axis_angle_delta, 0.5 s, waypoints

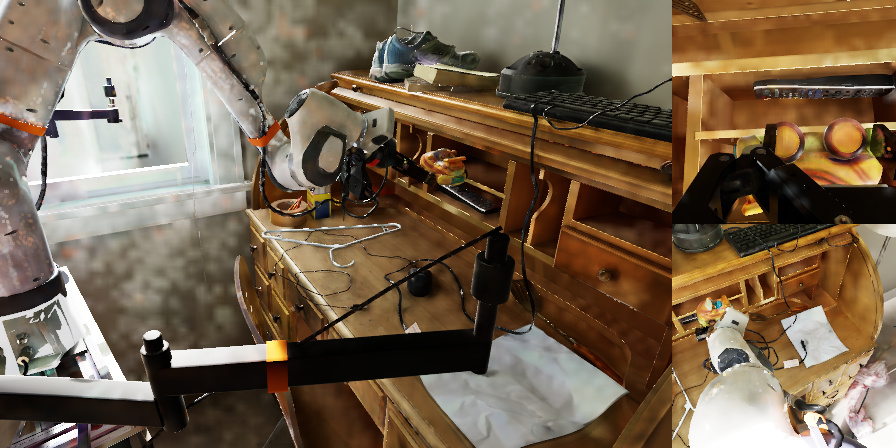R 764 -218 431, 81 -24 -53, 30 95 3, 71. Camera 11 -854 751, 57 71 -41, 78 -62 0

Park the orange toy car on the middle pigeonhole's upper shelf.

position: 6.4 -1.9 0.1; rotation: 0.84 0.44 -0.33 0.9; gripper: 3.1
